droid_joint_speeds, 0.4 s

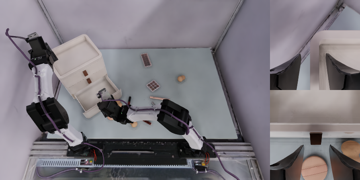R joints 72 124 84 1 28 20, 241 200 58, 66 52 -54, 62 -79 0, 46. L joints 21 96 93 -29 -15 -9, 429 517 272, 68 53 -51, 62 -78 1, 45. Camera -175 7 949, 51 3 -86, 1 -100 -2

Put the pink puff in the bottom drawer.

[0.00, -0.01, -0.01, 0.00, 0.00, 0.00, 0.46, 0.00, 0.00, 0.00, 0.00, 0.00, 0.00, 0.48]
